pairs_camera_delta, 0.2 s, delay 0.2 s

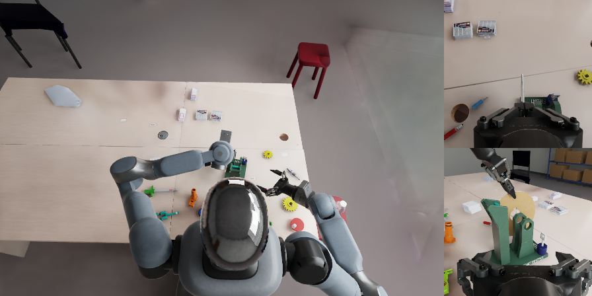R 193 139 1204, -69 -30 66, 66 -64 40, 103. L 27 22 1237, 10 1 99, 98 17 -10, 3. Camera 1247, 1 -52 -85

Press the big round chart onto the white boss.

R: position x=+0 y=+0 z=+0 rotation rx=-0.1 ry=+0.1 rz=+0.1 | L: position x=+9 y=+1 z=+3 rotation rx=-1.4 ry=-1.3 rz=-0.9 grip=-3
